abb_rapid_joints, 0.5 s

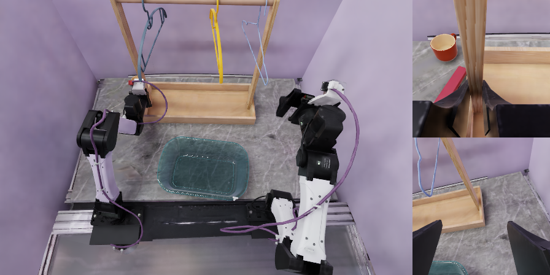R joints -13 40 64 -31 -6 13, 253 -331 393, 99 -10 -11, -13 -97 -22, 87. L joints -9 120 58 58 -6 0, 557 239 110, 100 -5 -7, -5 -100 0, 15. Camera -195 -33 940, 51 -2 -86, -3 -100 1
T_ROB_R: MoveAbsJ [-13.0,40.2,64.4,-30.9,-6.4,12.9], vmax, fine, tool0;
T_ROB_R: g_MoveTo 87.2;
T_ROB_L: MoveAbsJ [-8.5,120.4,57.9,58.0,-6.3,-0.2], vmax, fine, tool0;
T_ROB_L: g_MoveTo 14.9;

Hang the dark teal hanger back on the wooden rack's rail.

T_ROB_L: MoveAbsJ [-10.3,118.9,56.3,57.1,-9.3,-0.1], vmax, fine, tool0;
T_ROB_L: g_MoveTo 0.0;
